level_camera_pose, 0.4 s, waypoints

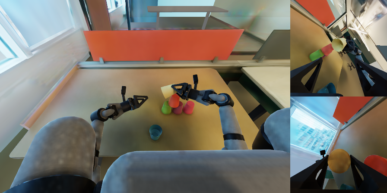R 174 434 489, -81 12 57, 40 83 39, 59. L -5 462 429, 90 -6 44, 21 -80 -55, 89. Base. Camera 683, 0 72 70, 100 0 0
R543609372419512557540583539059 L499615357590494544521420445089 B500500500

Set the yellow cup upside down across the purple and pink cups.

R562608376427543554568556547054 L500625346594518527533443425090
